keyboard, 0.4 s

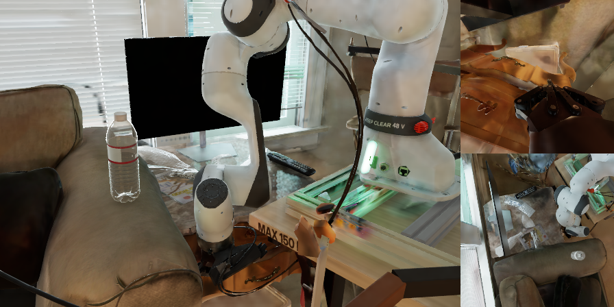R -36 681 846, 1 92 38, -83 22 -52, 0. Camera 781, 0 36 93, 100 0 0

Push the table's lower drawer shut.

> a2 r1 w2 i1
